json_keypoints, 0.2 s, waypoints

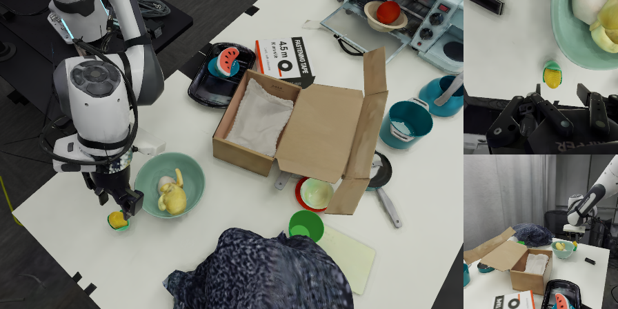R 592 -374 103, 5 -33 -94, 99 15 -1, 64. Camera 925 -379 790, -28 35 -89, 78 63 0
{"arm": {"points": [586.4, -333.8, 216.3, 550.3, -379.9, 103.5, 633.4, -367.2, 103.0]}}

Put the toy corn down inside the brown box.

{"arm": {"points": [583.1, -332.7, 219.0, 546.3, -378.9, 106.6, 629.1, -368.0, 106.0]}}
